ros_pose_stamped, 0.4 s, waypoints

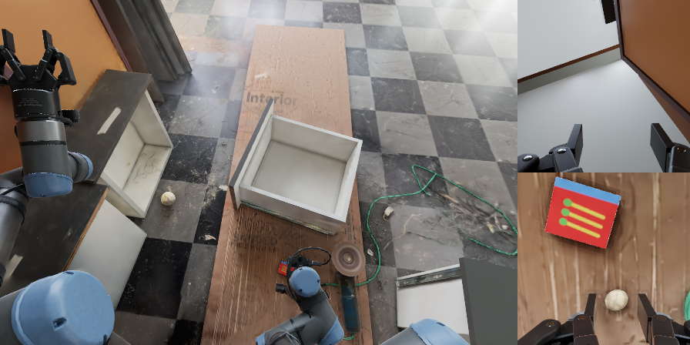R 361 -190 39, 0 -1 -100, 0 -100 1, 39. L 695 437 779, 82 18 55, -31 94 16, 61. Camera 256 -72 1091, 49 5 -87, 11 -99 0
right_pose: {position: {x: 0.3607, y: -0.1895, z: 0.0390}, orientation: {x: 1.000, y: 0.000, z: 0.002, w: 0.004}}
right_gripper: {position: 0.0386}
left_pose: {position: {x: 0.6948, y: 0.4374, z: 0.7792}, orientation: {x: -0.006, y: 0.476, z: 0.179, w: 0.861}}
left_gripper: {position: 0.0606}

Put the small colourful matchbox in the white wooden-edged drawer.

right_pose: {position: {x: 0.3599, y: -0.1893, z: 0.0250}, orientation: {x: 1.000, y: 0.000, z: 0.002, w: 0.004}}
right_gripper: {position: 0.0382}
left_pose: {position: {x: 0.6947, y: 0.4374, z: 0.7793}, orientation: {x: -0.007, y: 0.476, z: 0.179, w: 0.861}}
left_gripper: {position: 0.0602}
